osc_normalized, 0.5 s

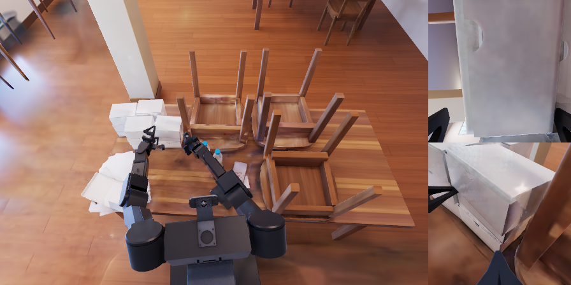R 632 112 192, 74 57 -37, 63 -77 9, 0. L 712 288 188, 92 -38 -7, -6 4 -100, 98. Camera -180 -24 1324, 57 -3 -82, -8 -100 -2

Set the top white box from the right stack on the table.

[0.000, 0.000, 0.000, 0.000, 0.000, 0.000, 1.00, -0.007, -0.001, 0.007, -0.019, -0.049, -0.008, -0.72]
